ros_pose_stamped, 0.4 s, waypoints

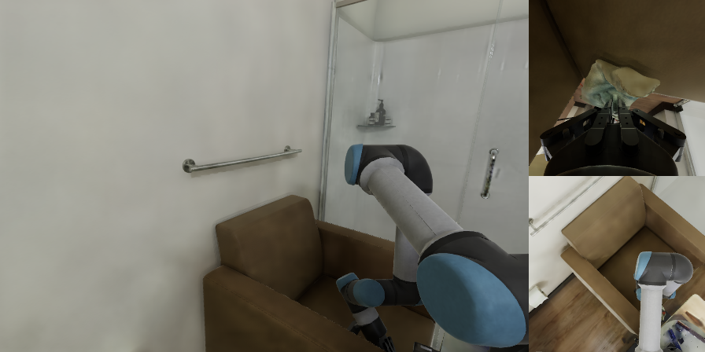R 226 -207 -314, -68 13 -72, 3 -98 -21, 9. Camera 150 542 448, 62 -75 -23, -77 -64 2
pose: {position: {x: 0.2258, y: -0.2069, z: -0.3142}, orientation: {x: -0.926, y: -0.054, z: 0.362, w: 0.093}}
gripper: {position: 0.0094}

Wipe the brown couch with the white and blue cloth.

pose: {position: {x: 0.2466, y: -0.2108, z: -0.2763}, orientation: {x: -0.932, y: -0.065, z: 0.344, w: 0.092}}
gripper: {position: 0.0000}
